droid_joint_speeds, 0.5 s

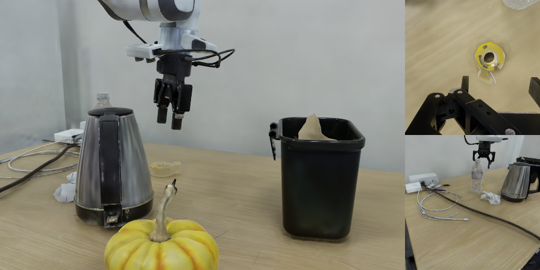R joints 7 52 -12 -55 14 101 31, 751 29 116, -11 10 -99, 59 80 2, 75. Camera -93 -432 304, 89 40 -22, 41 -91 0

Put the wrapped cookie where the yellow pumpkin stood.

[0.00, 0.01, 0.00, 0.00, 0.00, 0.00, 0.00, 0.14]
